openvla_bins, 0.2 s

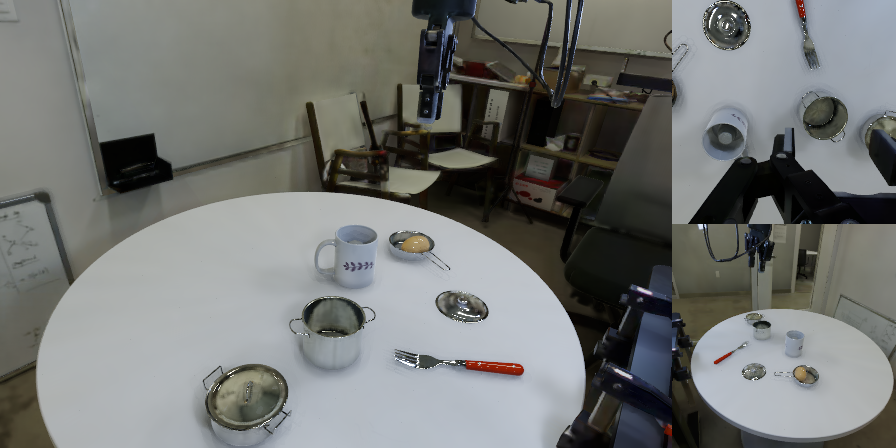R 121 -142 565, -5 94 33, -34 30 -89, 58. Camera 488, 5 -89 -46

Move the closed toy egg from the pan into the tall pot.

134 136 171 127 102 117 157
